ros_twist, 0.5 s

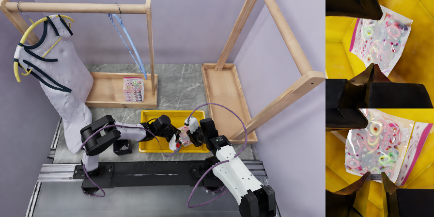R 164 -222 38, 44 40 -80, 68 -73 0, 19. L 204 -149 36, 0 -84 -55, -58 45 -68, 2. Camera -123 -39 936, 47 -2 -88, -1 -100 1

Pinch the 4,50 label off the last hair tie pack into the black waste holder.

right_twist: {linear: {x: -0.044, y: -0.027, z: 0.119}, angular: {x: 0.22, y: -0.28, z: 0.02}}
right_gripper: {position: 0.008}
left_twist: {linear: {x: 0.000, y: -0.001, z: 0.010}, angular: {x: -0.02, y: 0.00, z: 0.00}}
left_gripper: {position: 0.001}
